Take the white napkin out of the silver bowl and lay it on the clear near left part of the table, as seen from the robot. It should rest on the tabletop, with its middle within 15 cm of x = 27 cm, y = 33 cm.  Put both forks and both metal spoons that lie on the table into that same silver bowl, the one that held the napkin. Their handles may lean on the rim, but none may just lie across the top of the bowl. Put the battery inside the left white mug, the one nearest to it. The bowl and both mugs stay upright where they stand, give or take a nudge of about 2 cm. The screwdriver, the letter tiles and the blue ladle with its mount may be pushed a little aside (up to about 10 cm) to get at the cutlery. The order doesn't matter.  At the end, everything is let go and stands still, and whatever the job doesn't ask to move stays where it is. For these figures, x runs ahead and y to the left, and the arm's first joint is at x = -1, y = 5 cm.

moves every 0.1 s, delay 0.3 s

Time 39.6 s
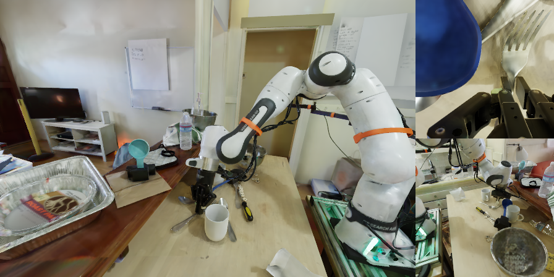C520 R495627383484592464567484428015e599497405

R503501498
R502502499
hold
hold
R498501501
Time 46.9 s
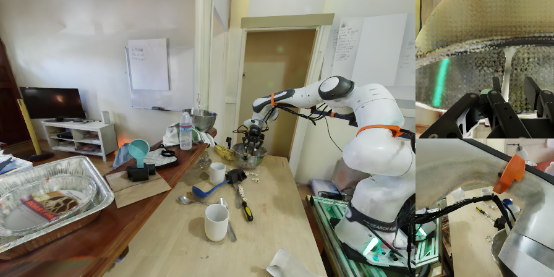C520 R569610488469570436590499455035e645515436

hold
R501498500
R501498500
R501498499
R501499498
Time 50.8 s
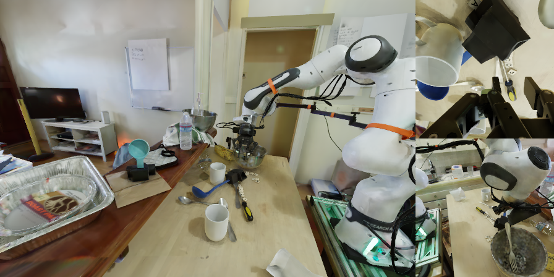C520 R545600439486587452598506482035e635482403

R462518427518487498500
R460518428517488498500
R457519428517488498500
R456518433513491500500
R455517436508493501500
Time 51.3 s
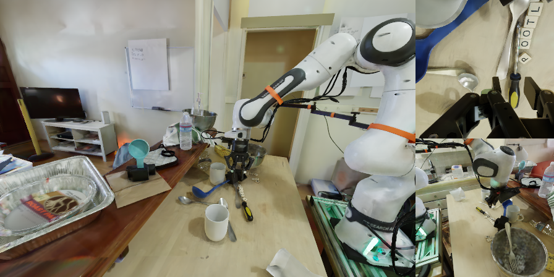C520 R536609409500595470600502504035e625476389

R461518453503498503500
R467519468499501503500e476516522
R472513484497503504500e482514520
R475507493497503504500
R476501497498503504500
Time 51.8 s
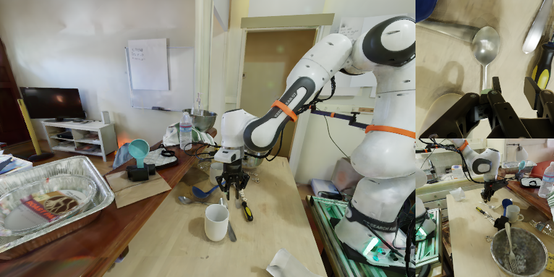C520 R527616387507599485599496516035e617477387

R477498498498503504500
R477496496499503504500
R478496496499502504500
R481497495499502503500
R488499497
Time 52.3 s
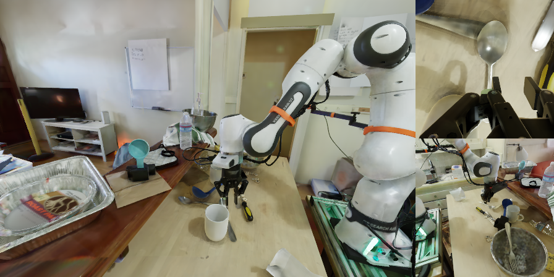C520 R526619386506598483599496515035e614479389

R494500499
hold
hold
hold
hold
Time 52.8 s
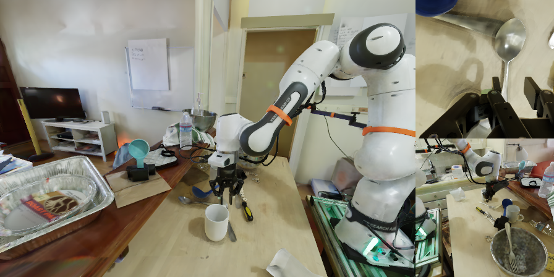C520 R521618385503598482599499514035e613480391

hold
hold
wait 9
R502500499
R502501499
R502501499
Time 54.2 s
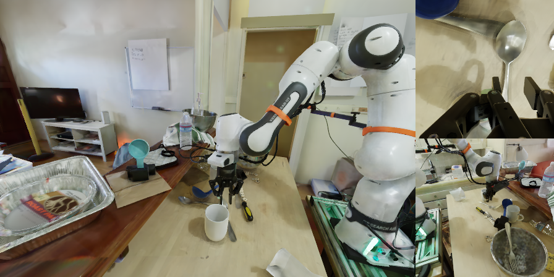C520 R521618385503598482599499513035e613481391

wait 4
R500508500
R500516499500499500500
R500524499
R499530498499499500500
R498531496
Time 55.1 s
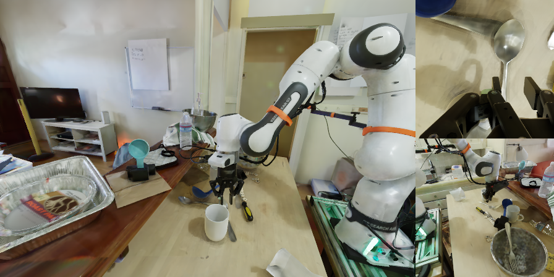C520 R522619385504599483599499515035e613481392

R497530496497500500500
R496525496
R495521497
R495516498
R494513498
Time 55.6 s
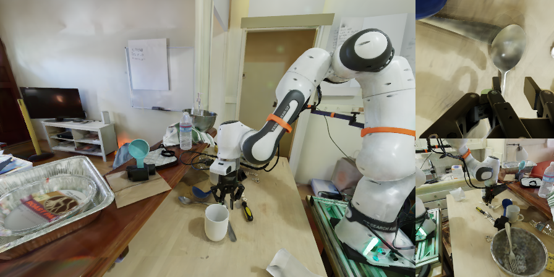C520 R523627385504599484599499517035e610483395

R494510498
R494508499
R494508499
R494507499
R494507499
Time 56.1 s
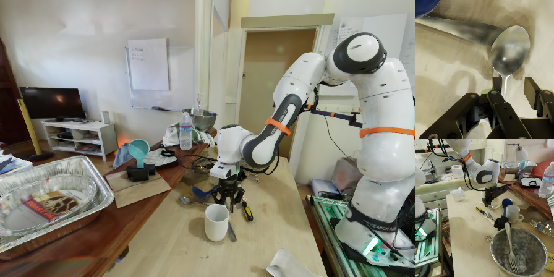C520 R523629385504598483599499517035e608485397

R494507499
R495505499
R496503500
R498501500
hold
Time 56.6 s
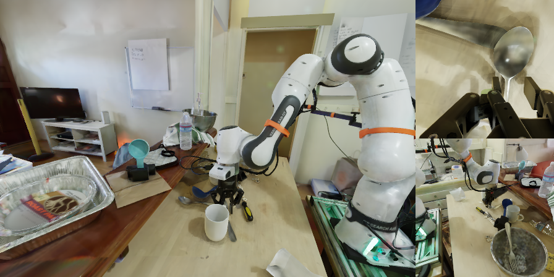C520 R522631385504598482599499516035e607486397

hold
R501498501
R502498501
R502498501
R502498500
R502498500
R502498500
R502498500
R502498500
R502499500
R502499500
R502499500
R502500499
R503500499
R503500499
R502500499
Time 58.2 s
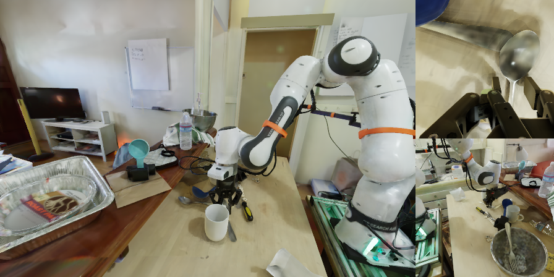C520 R521631385504598482599499516035e607487398

hold
hold
hold
R500500500500500500466
R500500500500500500466
R500500500500500500470
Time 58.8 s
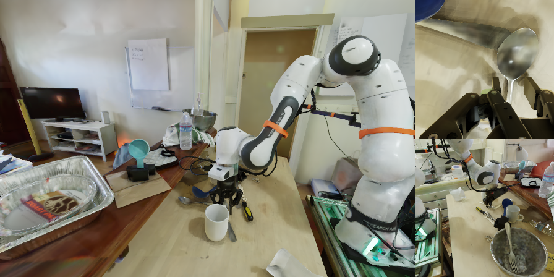C520 R522631385504598482599499516035e607487398

R500500500500500500480
R504496502500500500488
R508491503500500500489
R508481504500500500489
R508472503
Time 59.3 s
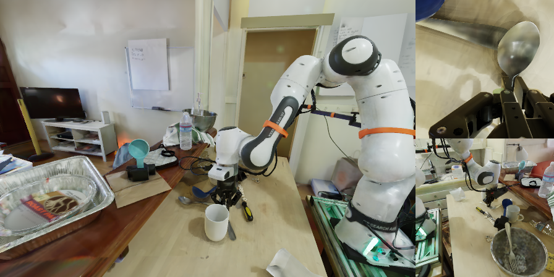C520 R522631385504598482599499516012e608486398

R510468513
R514468524
R522467546497500500490
R529466562494502501490
R534464576491504501490
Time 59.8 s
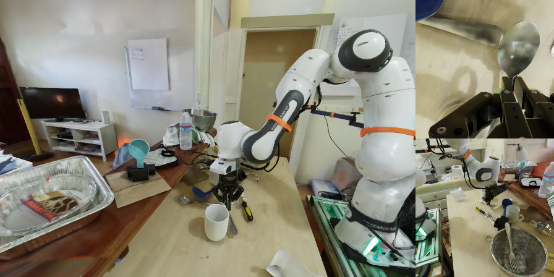C520 R524623387503598482599499514012e613482395

R535462582490504502490
R534460582488505502490
R529458579487505503490
R525457578486505503490
R524457579486504504490e515509528
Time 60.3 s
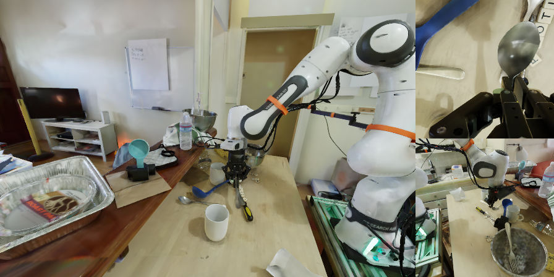C520 R538612414503597474600499507012e624477391

R523461582485505504490e514516540
R522464583484505505490
R521472585483505505490
R522480588482505505490
R525494592482505504490
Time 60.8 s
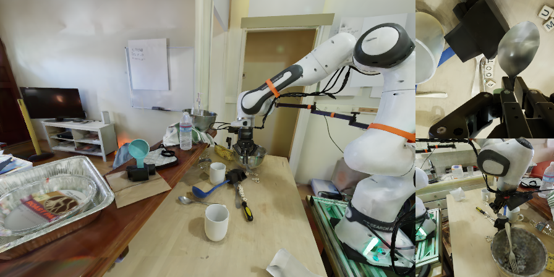C520 R553597444502593463600497498012e630479397

R526506596482505504490
R524525589484503504490
R520541582486502504490
R510550560490500504490
R503552541492499503490
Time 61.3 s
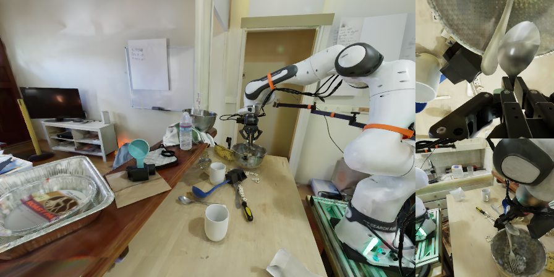C520 R566590475497586450599497488012e635490416

R498538523495498502490
R497523513496497502490
R498512509498497501490
R500507507498497501490
R502507506498497501490
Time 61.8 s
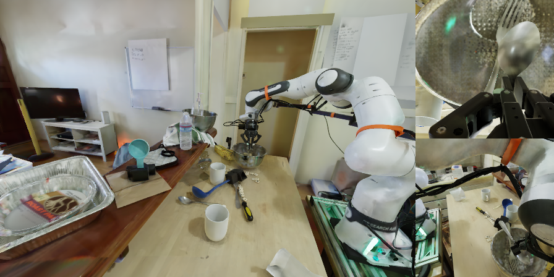C520 R569604489493582443599498486012e636507431

R503509505498497501490
R503510505498498501490e493509504
R502510503
R499506501
R496500499
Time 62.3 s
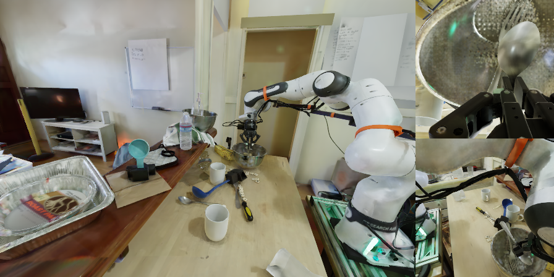C520 R570604490494582443599498488012e634509432

R496496498
R498495499
R500496499
R501498499
R502499498
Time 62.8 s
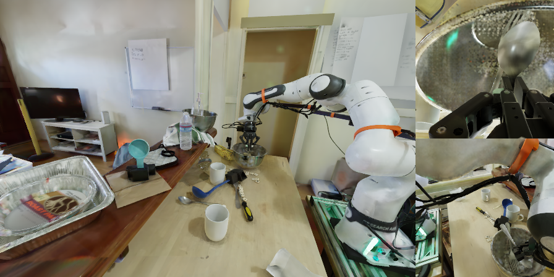C520 R569606491494581442599499489012e633512433

R502499498
R502499498
R502499498
R502499498
R502499498
R502500498
R501500498
R501501498
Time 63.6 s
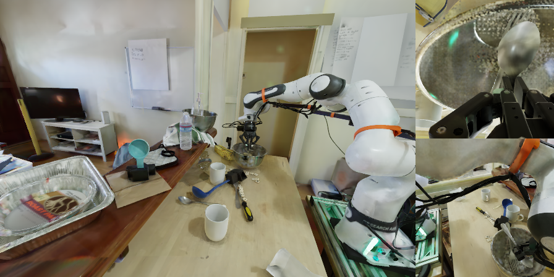C520 R569605491493581442599499488012e633511433

hold
hold
hold
hold
hold
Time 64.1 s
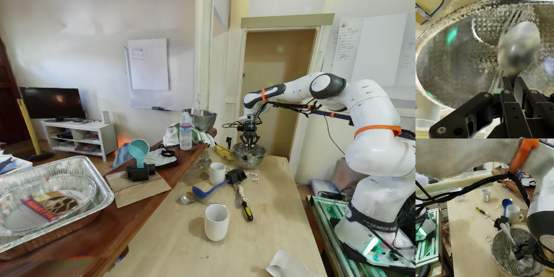C520 R570605490494581442599499488012e633511433

R499511504
R500521508
R499527510
R497531511
R495526510501500501520
R494518510502500501520
R493512510502499500519
R494508510502499500509
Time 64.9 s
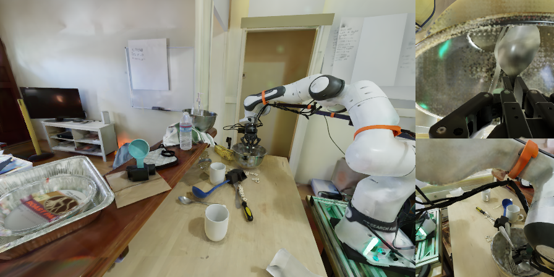C520 R571611491494580441599499488012e633513434

R494508509
R495508510
R496508509
R497508509
R498508508
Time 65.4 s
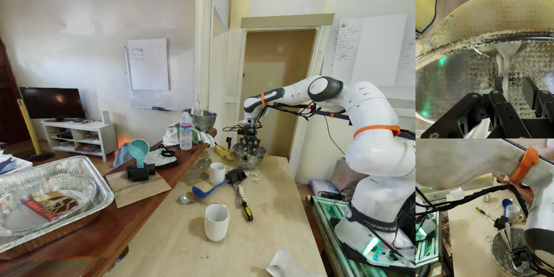C520 R570612491493580441599500488031e633514435

R498507507
R498505504
R498502503
hold
hold
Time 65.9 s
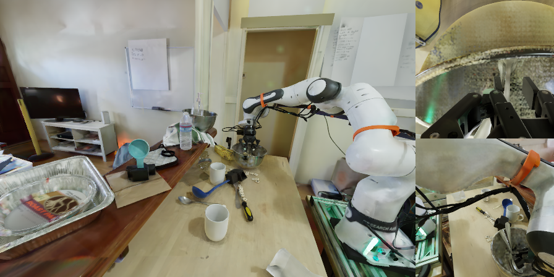C520 R570614493494581442599499489031e632516436

R500498499
R501498498
R501498497
R501499497
R501498497
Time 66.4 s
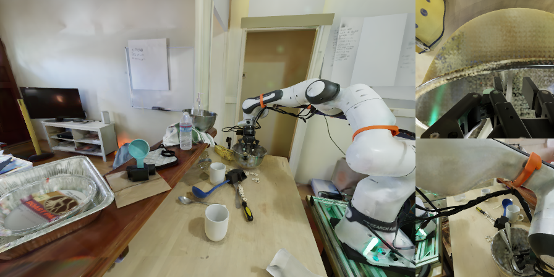C520 R569614494494581442599500489031e632517436

R501499497
R501498497
R501499497
R501499497
R501499497
R501499497
R501498498
R501498498
R501498499
R501498499
R501498499
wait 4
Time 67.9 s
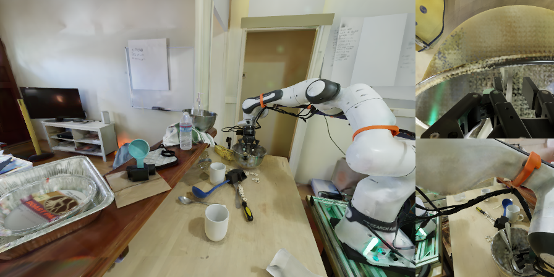C520 R569614493494581442599499489031e632516436

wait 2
R499484499
R499469498
R489455483502504497500
R480448469503508495500
R468451448506517489500
R461459433510523485500
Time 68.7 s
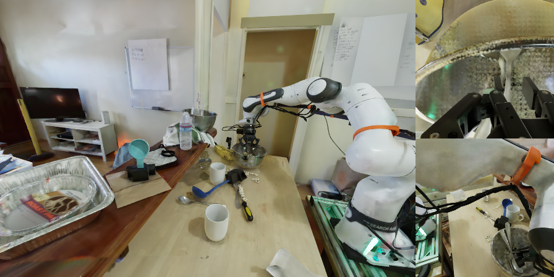C520 R569609492494581442599498488031e632512433

R458470425513530482505
R460478421515533480505
R462488420516535480505
R463495422518537482500
R462505425518538484500
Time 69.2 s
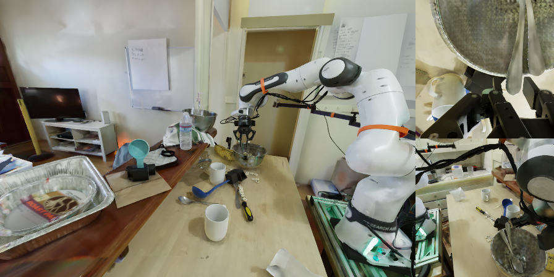C520 R553593471495586450591483462036e629494418

R461512427518539486500
R460519430518539488500
R457524432518540491500
R456528435518540493505
R455530438519539494505
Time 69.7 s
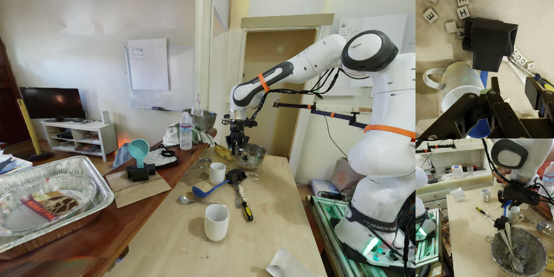C520 R537595440500595469558475423037e623480396

R454531441518538496500
R463521460513527499500
R461522461512526500500e475508495
R469515479508519502500e480508499
R464520475507516502500
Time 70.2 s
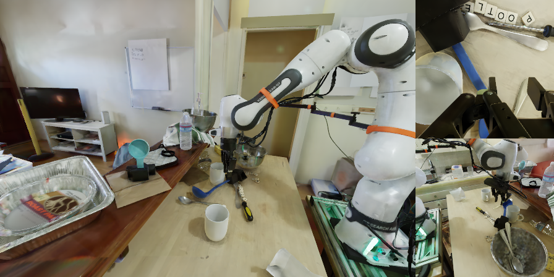C520 R524607413502599489514489402043e617477386

R460524468506514503500
R462527471504510503500
R465527476502506503500
R471519490501503503500
R475511501500502503500
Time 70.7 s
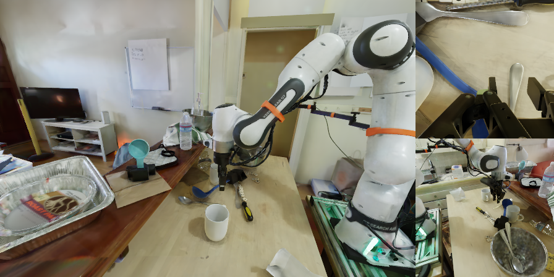C520 R517615401502600499494499400043e611479385

R477504506500501503500
R479501507501501503500
R480499505501500503500
R481499504501500503500
R483500502
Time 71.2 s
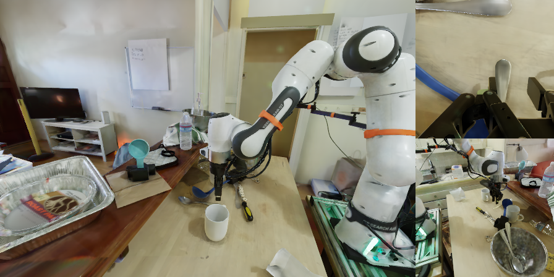C520 R514619397502600499491499400043e606482387

R488501501
R494502500
R498502500
hold
hold
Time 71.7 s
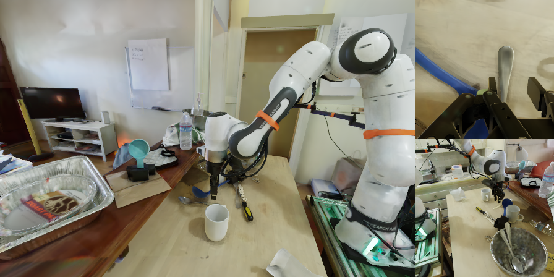C520 R510619398500600499491499400043e604483387

R502498500
R502498500
R502498500
R502498500
R502498500
R502498500
R502498500
R502498500
R502499500
R502499500
R502500500
R502500499
